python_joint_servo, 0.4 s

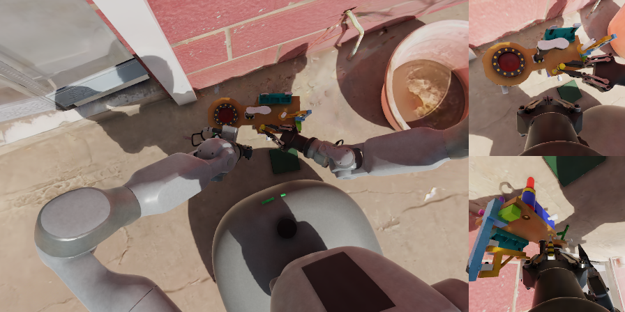R joints -3 46 -95 96 -118 -24 -29, 424 -43 170, 64 58 -50, -68 74 -1, 16. L joints -21 -59 101 -95 -121 20 -18, 378 34 152, 6 -33 -94, -52 -81 26, 0. Camera 312 99 1142, 5 -2 -100, -32 -95 0
right.servo_j([-0.044, 0.802, -1.660, 1.681, -2.057, -0.417, -0.514])
right.gripper.move(0.016)
left.servo_j([-0.360, -1.029, 1.757, -1.661, -2.118, 0.348, -0.319])
left.gripper.move(0.000)

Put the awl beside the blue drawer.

right.servo_j([-0.103, 0.813, -1.612, 1.632, -2.077, -0.416, -0.493])
right.gripper.move(0.000)
